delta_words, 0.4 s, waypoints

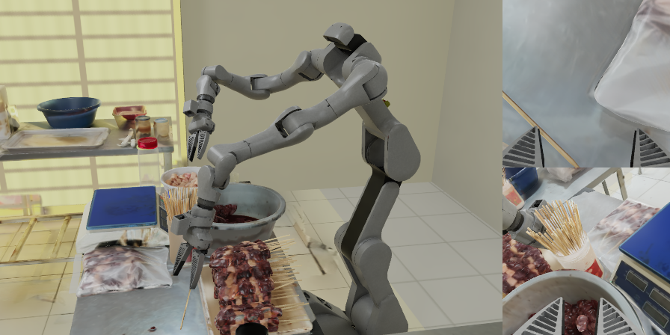R -207 619 1814, -9 63 -77, -84 37 40, 32. L -211 889 1414, -28 93 -22, -63 0 78, 88. Camera 905, 0 34 94, 100 0 0

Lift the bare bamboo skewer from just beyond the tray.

R open 1 L left 1 tipaway 0 close 23
